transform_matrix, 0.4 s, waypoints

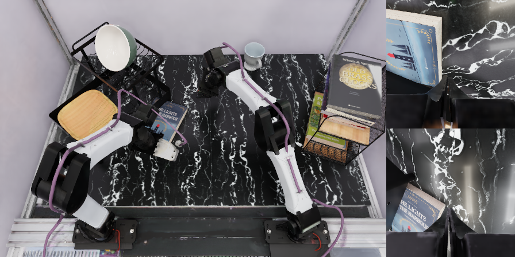R 509 3 69, 42 39 -82, -9 -88 -46, 0. L 285 194 61, 18 -17 -97, -92 32 -22, 0. Camera -172 10 975, 50 1 -86, 1 -100 -1
right matrix: 0.904 -0.094 0.417 0.509 -0.269 -0.883 0.385 0.003 0.332 -0.460 -0.823 0.069; gripper: 0.000
left matrix: -0.351 -0.920 0.177 0.285 -0.931 0.323 -0.168 0.194 0.097 -0.224 -0.970 0.061; gripper: 0.000

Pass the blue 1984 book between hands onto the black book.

right matrix: 0.942 -0.058 0.331 0.516 -0.271 -0.716 0.644 0.072 0.200 -0.696 -0.690 0.066
left matrix: -0.359 -0.917 0.175 0.285 -0.928 0.332 -0.167 0.194 0.095 -0.223 -0.970 0.061
